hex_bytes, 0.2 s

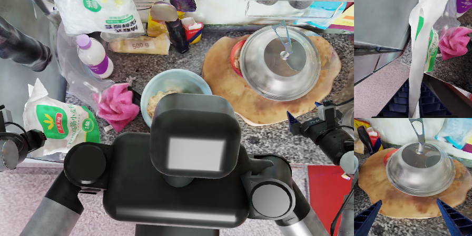R 432 972 234, -26 56 79, 95 0 31, 103. L -433 899 113, -7 95 30, 90 -7 42, 15. Camera 1203, 0 98 20, 100 0 0

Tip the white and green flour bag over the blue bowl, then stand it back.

8008008008008008000008257F779F7F97F9803FFF
